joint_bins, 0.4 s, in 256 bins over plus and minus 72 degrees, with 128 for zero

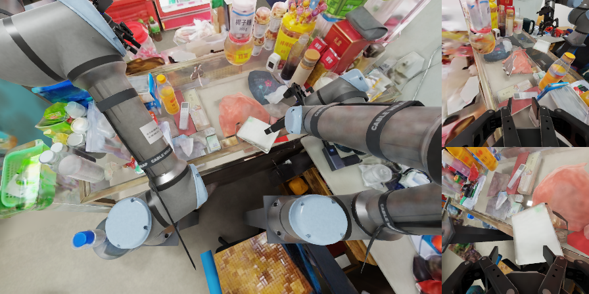R joints -88 -93 -142 -38 126 -37, 338 -200 99, -6 58 -81, 59 -64 -50, 88. L joints -57 -141 -47 -122 61 137, 689 359 190, -20 -71 -67, -98 13 15, 42. Camera 8 11 737, 37 -1 -93, -2 -100 1

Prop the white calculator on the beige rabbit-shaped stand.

119 127 123 133 136 138 255 128 128 128 128 128 128 121
